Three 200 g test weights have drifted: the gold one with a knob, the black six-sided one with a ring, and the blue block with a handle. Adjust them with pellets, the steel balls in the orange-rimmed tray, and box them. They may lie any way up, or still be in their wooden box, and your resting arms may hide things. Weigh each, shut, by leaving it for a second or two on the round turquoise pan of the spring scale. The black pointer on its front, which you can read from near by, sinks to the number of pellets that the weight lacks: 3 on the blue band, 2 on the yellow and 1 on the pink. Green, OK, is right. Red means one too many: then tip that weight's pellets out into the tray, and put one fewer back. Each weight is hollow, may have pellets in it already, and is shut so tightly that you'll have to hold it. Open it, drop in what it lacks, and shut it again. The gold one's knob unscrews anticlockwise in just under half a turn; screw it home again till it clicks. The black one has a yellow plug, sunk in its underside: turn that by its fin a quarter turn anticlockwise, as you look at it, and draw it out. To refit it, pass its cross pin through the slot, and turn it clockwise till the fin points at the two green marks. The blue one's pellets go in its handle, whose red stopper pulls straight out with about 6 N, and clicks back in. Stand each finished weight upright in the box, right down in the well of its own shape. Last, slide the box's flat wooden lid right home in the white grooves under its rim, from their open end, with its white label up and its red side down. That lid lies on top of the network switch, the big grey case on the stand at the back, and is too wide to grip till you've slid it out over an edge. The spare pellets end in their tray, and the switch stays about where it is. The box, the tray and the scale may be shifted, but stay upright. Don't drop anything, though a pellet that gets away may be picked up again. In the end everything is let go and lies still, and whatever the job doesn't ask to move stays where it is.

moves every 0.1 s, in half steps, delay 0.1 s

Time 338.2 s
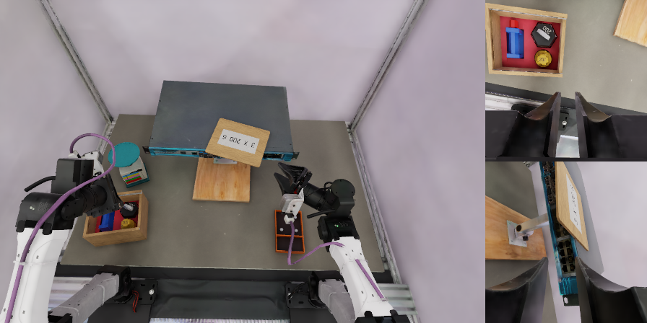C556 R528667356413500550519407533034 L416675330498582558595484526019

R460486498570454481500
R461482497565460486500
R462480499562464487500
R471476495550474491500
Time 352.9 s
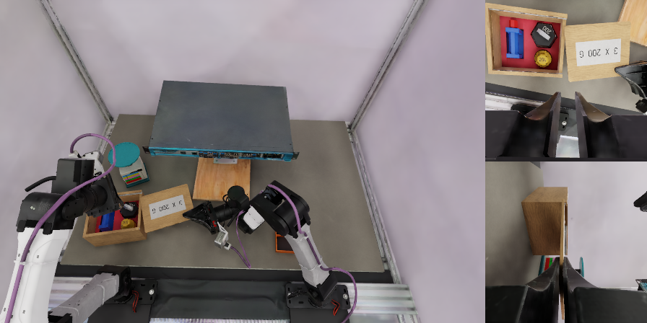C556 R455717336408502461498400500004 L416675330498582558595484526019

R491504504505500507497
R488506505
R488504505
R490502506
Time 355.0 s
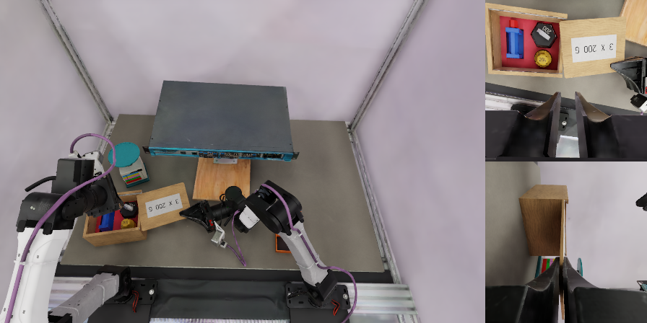C556 R452718338408499460502400498004 L416675330498582558595484526019

R507502524
R510502519
R510502515
R510502515
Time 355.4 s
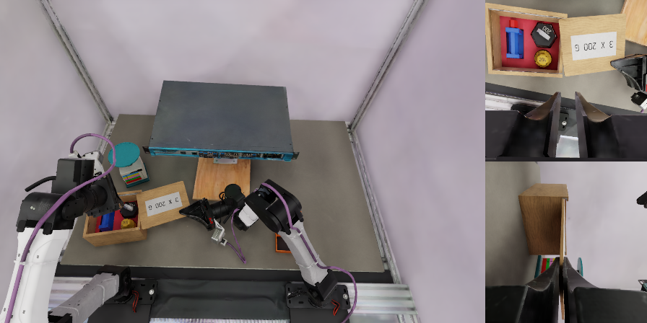C556 R452719340409499459502400498004 L416675330498582558595484526019

R508502514
R510502515
R508502514
R506502510
R503500504
hold
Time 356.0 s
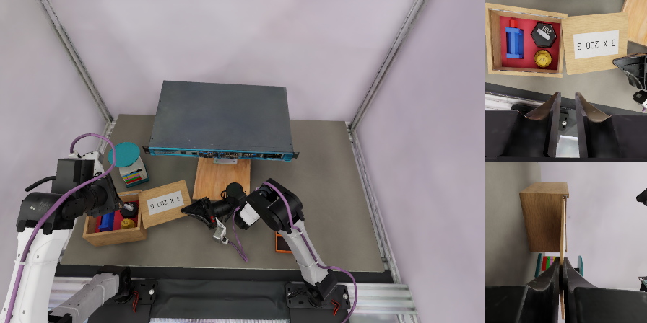C556 R453719341409499459502400498004 L416675330498582558595484526019

hold
R497498501498506499497
R497496498497508498497
R493494496495510497497
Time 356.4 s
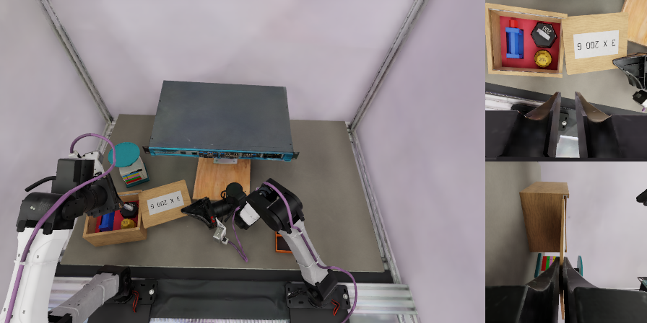C556 R453719341409499459502400497004 L416675330498582558595484526019

R492494493493514496497
R492492493490516497497
R493490496489520496497
R491490495489520496497
R491490495490520497497
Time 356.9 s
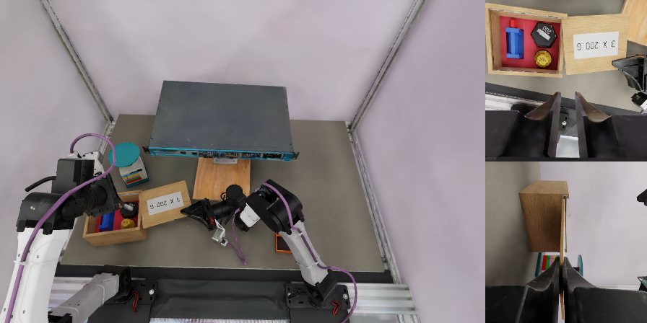C556 R453719340408499462502400498004 L416675330498582558595484526019

R489492496490520497497
R489492496492520498497
R489492499492518498497
R493494501495516497497
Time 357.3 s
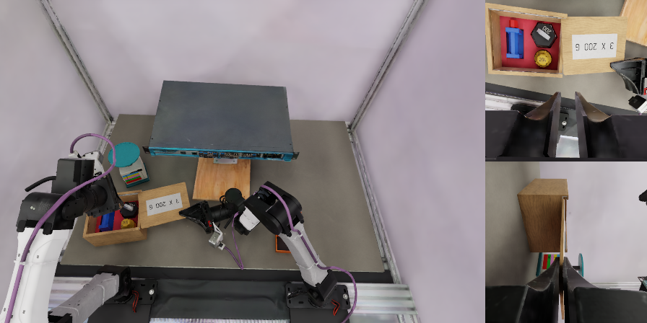C556 R451718339406499466501400499004 L416675330498582558595484526019

R496494503495514497497
R496496503497512498497
R496496503497512498497
R496498503497512498497
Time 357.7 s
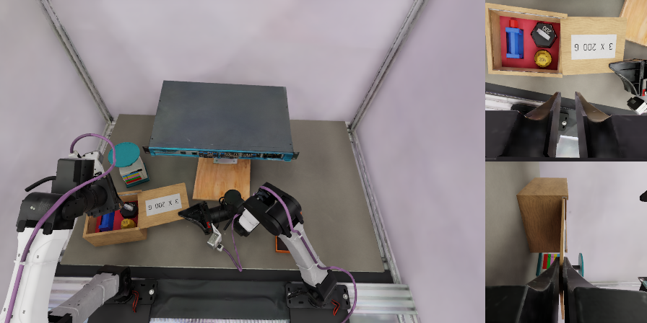C556 R451718338406499467501400499004 L416675330498582558595484526019

R495498502498512499497
R495500502498514499497
R495500502498514499497
R493500501500514500497
R490500497498514499497
R487500495498516499497
R483498493498516499497
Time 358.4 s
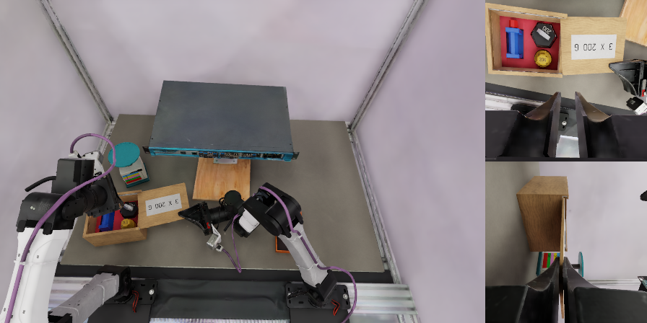C556 R451718338405499469501400499004 L416675330498582558595484526019

R483496490498514499497
R483496489497512498497
R484496487497512498497
R484494484497510498497
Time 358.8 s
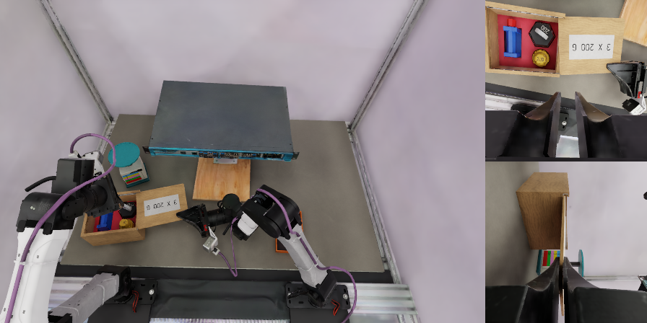C556 R449719337404499473501400499004 L416675330498582558595484526019

R482494483497510498497
R485494485497508498497
R491496488497506498497
R494496490
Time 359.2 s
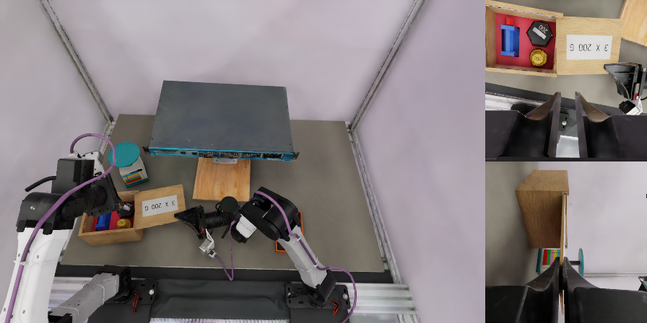C556 R447718337403499477501400499004 L416675330498582558595484526019

R496496491
R496496491
R496496491
R496496491
R496496491
R505498491
R515498494
R523498496
R530500499
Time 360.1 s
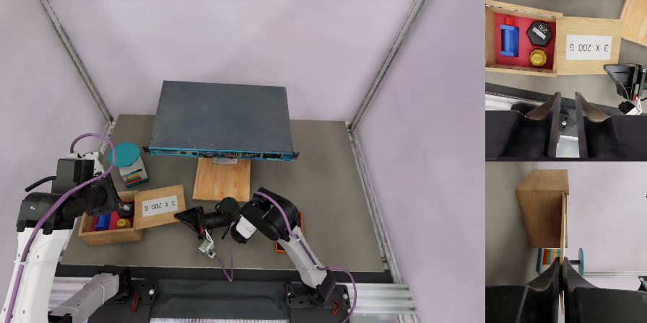C556 R448718336403499478501400499004 L416675330498582558595484526019

R533500498498498499497
R538502501
R541502500
R541502500497494501497
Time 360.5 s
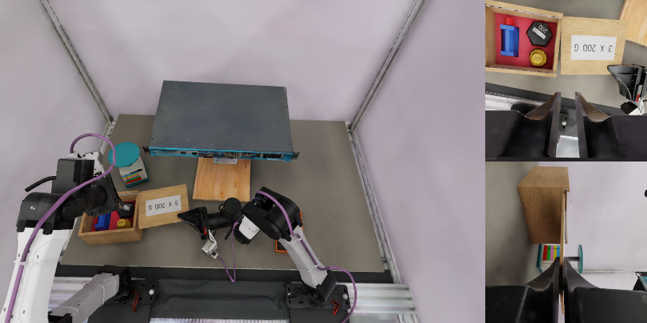C556 R451719337402500480500400498004 L416675330498582558595484526019

R529490493501492503497
R514476487505490507497
R507474479505488507497
R505474478505488507497
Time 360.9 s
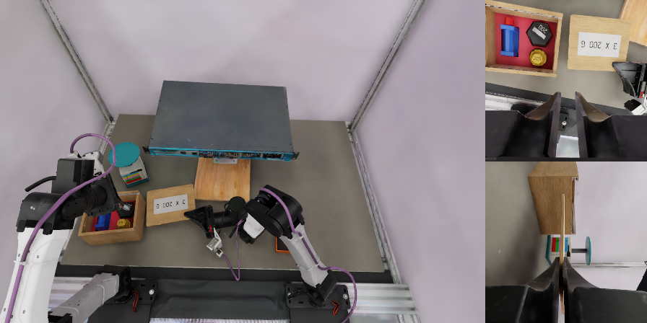C556 R455722340402502482497400502004 L416675330498582558595484526019

R506462473507486508497
R505450471507484508497
R503438470509482509497
R501428473510482510497
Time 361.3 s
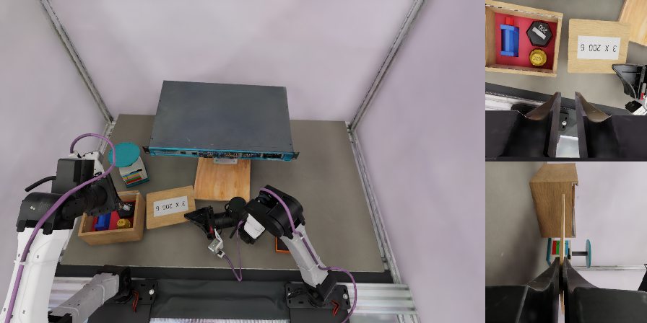C556 R455721338402502479497400502004 L416675330498582558595484526019

R494438474510484508497
R487452474506486506497
R481470476505490503497
R478476481505492503497
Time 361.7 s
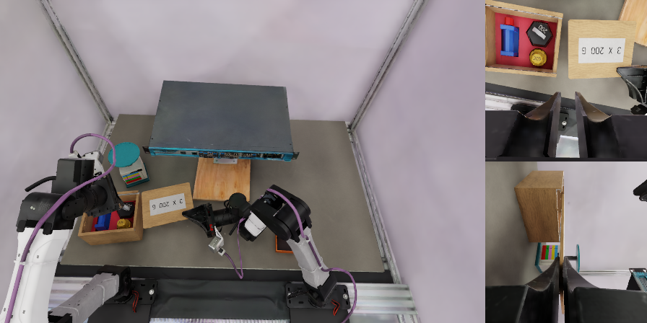C556 R455715337403501476499400500004 L416675330498582558595484526019

R474474481508492507497
R475466488510494508497
R478462495510496510497
R484466496510496510497
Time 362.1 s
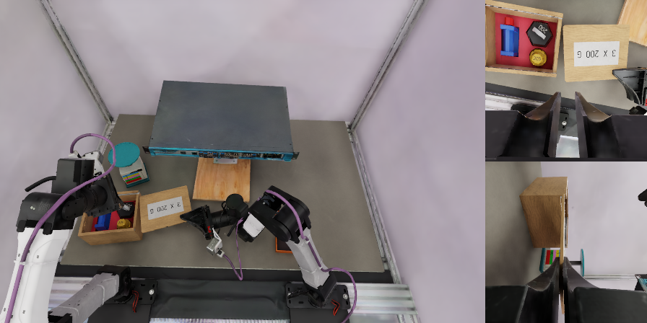C556 R453716334404503473497400502004 L416675330498582558595484526019

R487466495510496510497
R487466495510496510497
R487466495510496510497
R489468496510496510497
R495474497510498508497
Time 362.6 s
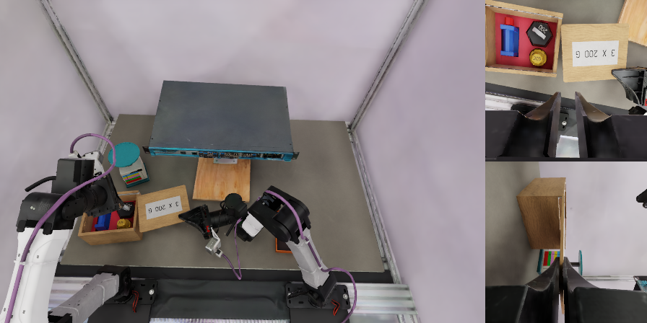C556 R452715334404502473498400501004 L416675330498582558595484526019

R498480499508498507497
R500484500504500505497
R500488500
R500492500
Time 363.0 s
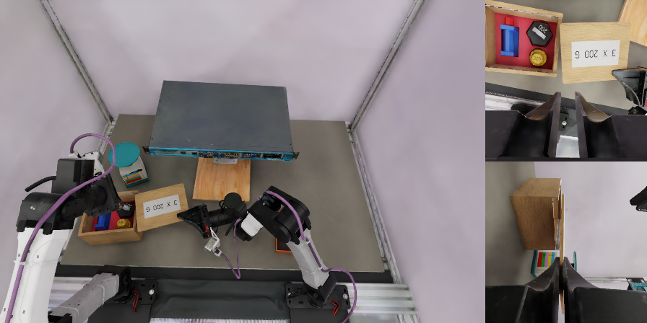C556 R451712334404500472500400498004 L416675330498582558595484526019

hold
hold
hold
hold
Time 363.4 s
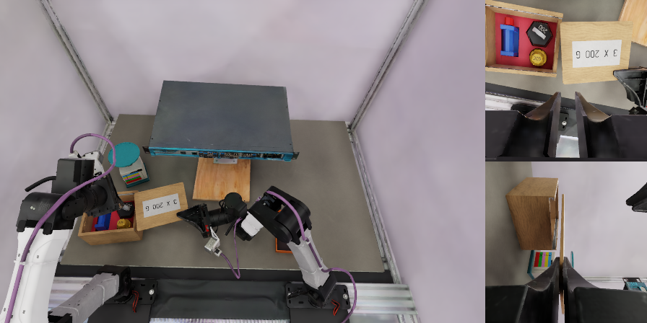C556 R451711334404500472501400497004 L416675330498582558595484526019

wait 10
R500510500
R499518502
R496524503
R496530503
R495538504
R496546503
R496544503499498497497
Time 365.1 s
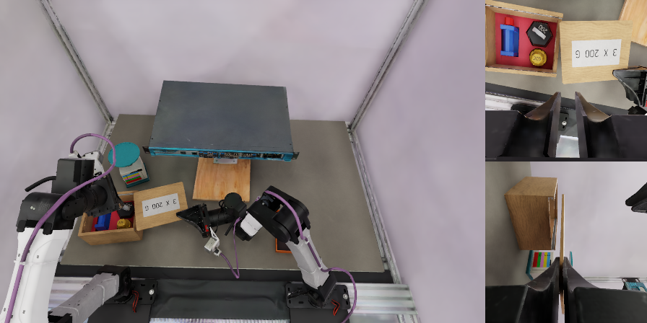C556 R451712335404499472502400496004 L416675330498582558595484526019

R497540501
R496538503
R497536501
R498534499
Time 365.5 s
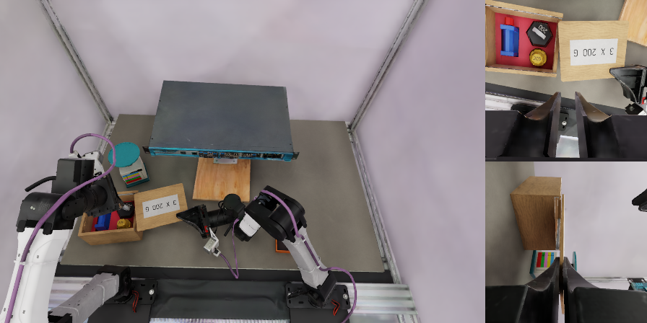C556 R450715335404499472502400496004 L416675330498582558595484526019

R501528498
R501524498
R501524498
R501524498
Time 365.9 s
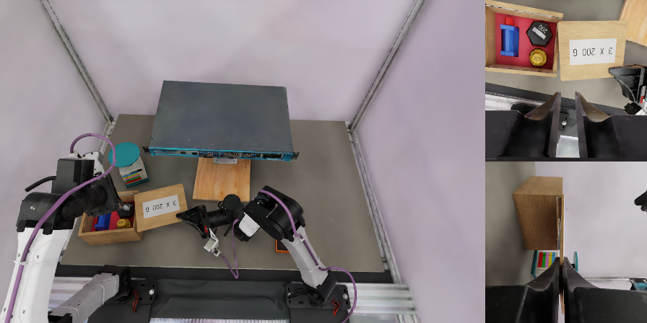C556 R450716335404499472502400496004 L416675330498582558595484526019

R501524498
R501516498
R501506498
R500502500
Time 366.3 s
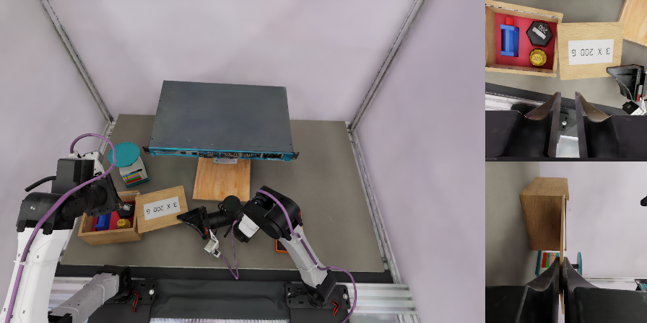C556 R450719335404500472501400497004 L416675330498582558595484526019

hold
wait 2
R501502507
R500500512
R501500519
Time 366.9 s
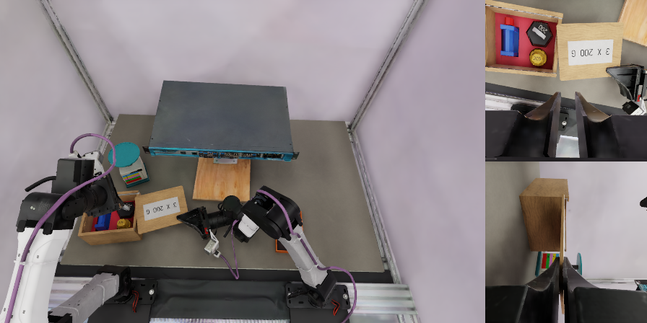C556 R450718335404499471502400497004 L416675330498582558595484526019

R501502519
R502504522
R504510525
R505510528495502497497
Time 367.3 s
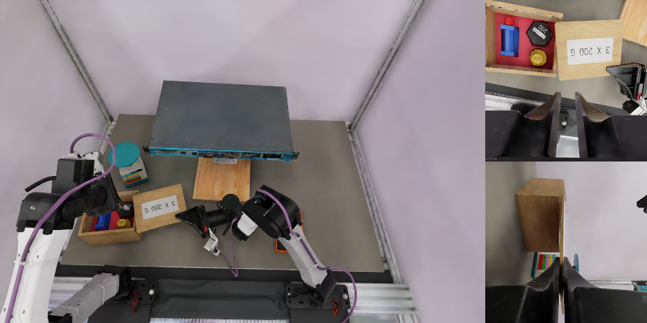C556 R449717336405498470503400495004 L416675330498582558595484526019

R505512528496502495497
R504512521494502494497
R504510514494502494497
R504510509494502494497
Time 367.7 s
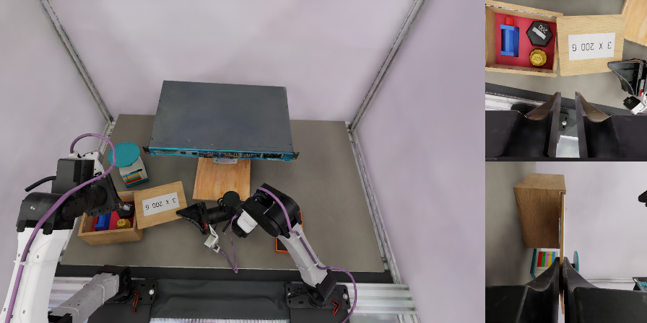C556 R449717339405498470504400495004 L416675330498582558595484526019

R504510509494502494497
R504510509494502494497
R504510509494502494497
R502510508494502494497
R502510508494504494497
R503510506496504495497
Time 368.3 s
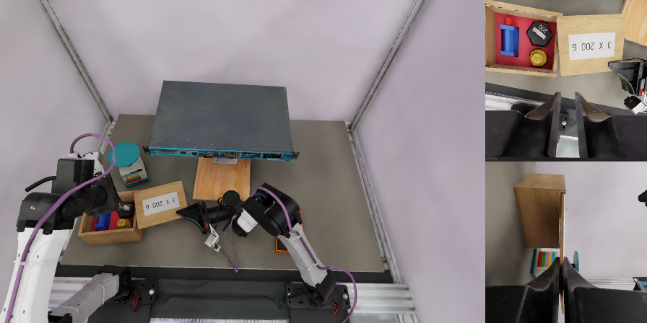C556 R449717339405498469504400495004 L416675330498582558595484526019

R503510504495504497497
R503510504493502496497
R503508504493502496497
R503508504493502496497
R503508504495502497497
R503508504495502497497
R503508504495502497497
R503508504495502497497
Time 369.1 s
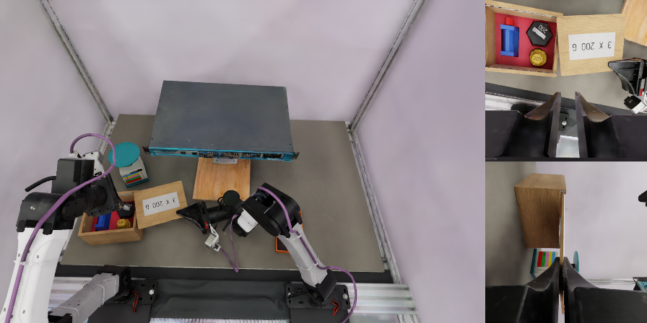C556 R449717339405498469504400495004 L416675330498582558595484526019

R503508504495502497497
R503508504496502495497
R501508503
R501508503
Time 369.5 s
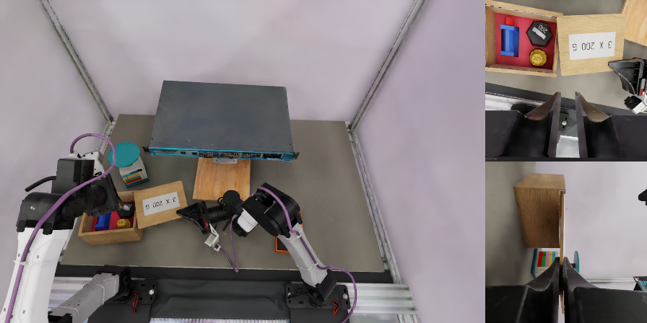C556 R449717339405498470504400495004 L416675330498582558595484526019

R501506503
R501506503
R502506501
R500506500
R500506500
R500506500
R500506500
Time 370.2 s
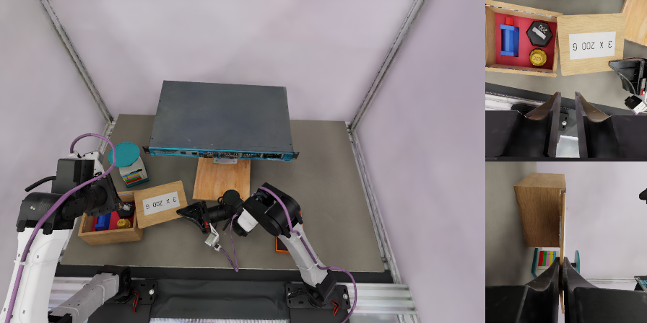C556 R450717339405498470503400496004 L416675330498582558595484526019

R500506500
R511506501
R522506501
R533504502498500499497
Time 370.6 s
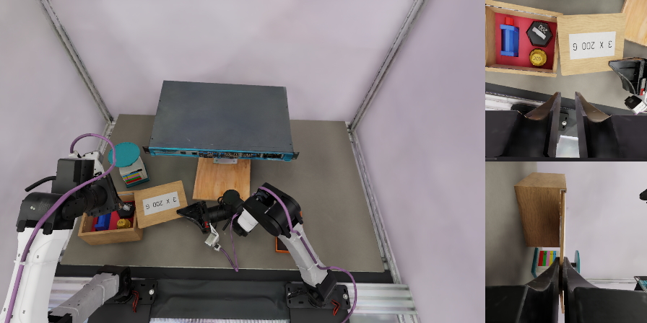C556 R450717340405499470503400495004 L416675330498582558595484526019

R537504502
R539504499
R538500494501494503497
R517462486518488517497
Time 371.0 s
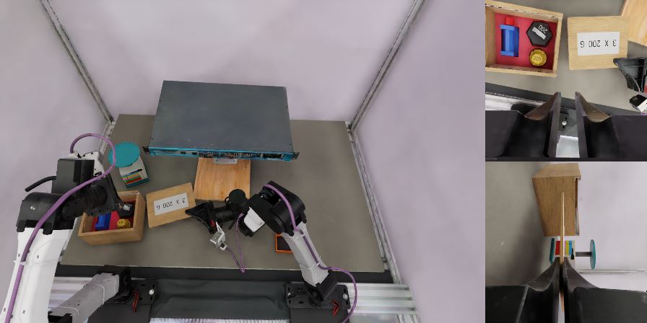C556 R457724343403505476493400507004 L416675330498582558595484526019

R497440480528486524497
R489434475531482526497
R488434473533482527497
R485422464533484527497
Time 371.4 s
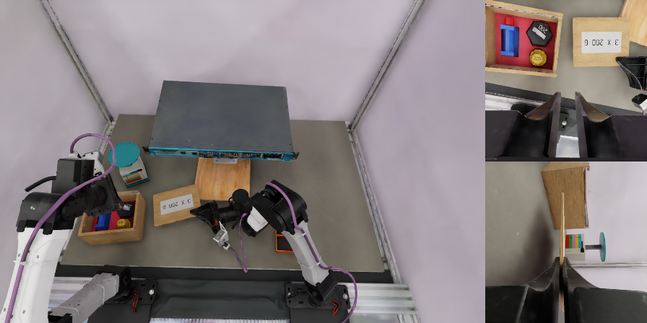C556 R459727344403507477491401511004 L416675330498582558595484526019

R483410456533484527497
R481400451531486526497
R477388446533488527497
R467386452533490527497
R464396457531492526497
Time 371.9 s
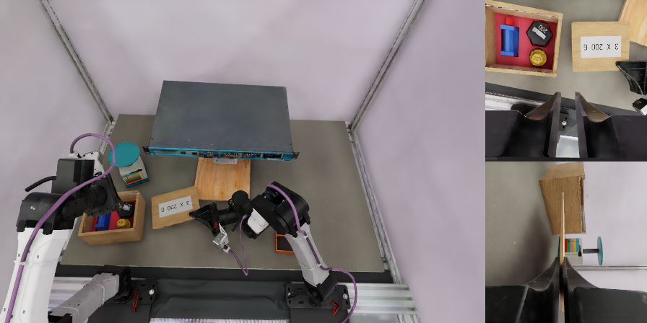C556 R458723340403507476491401510004 L416675330498582558595484526019

R465416469528494524497
R468428475526494523497
R469430481528492524497
R470426484528492524497
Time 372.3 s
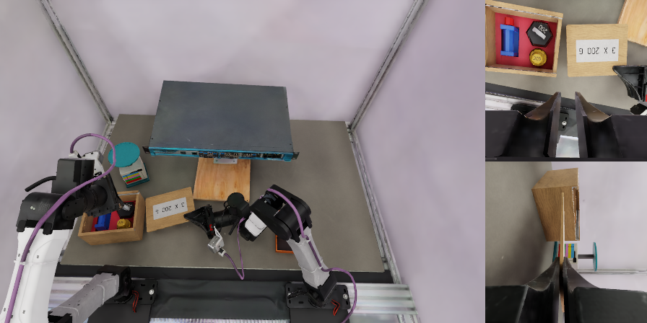C556 R455721337403507477490401510004 L416675330498582558595484526019

R472424484528490527497
R474420485530490528497
R475414488531490531497
R475414488531490531497
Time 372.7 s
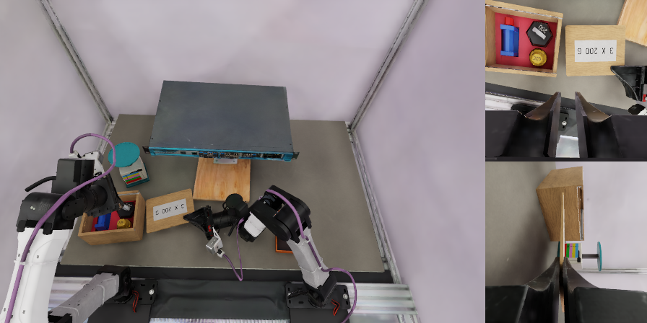C556 R455722337403509478488401511004 L416675330498582558595484526019

R475414488533488532497
R476412486533488532497
R478418486531488531497
R487428486527490526497
